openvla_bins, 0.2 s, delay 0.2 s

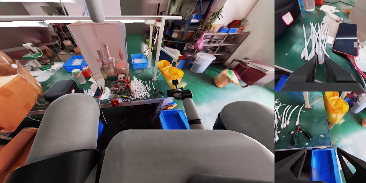R 337 4 726, 11 -7 99, 98 -16 -12, 89. L -496 77 766, -31 -12 94, 92 -27 27, 22. Base. Camera 635, 0 -70 -72

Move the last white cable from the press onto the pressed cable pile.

128 128 128 128 128 128 252 133 117 114 130 130 127 63 128 128 128
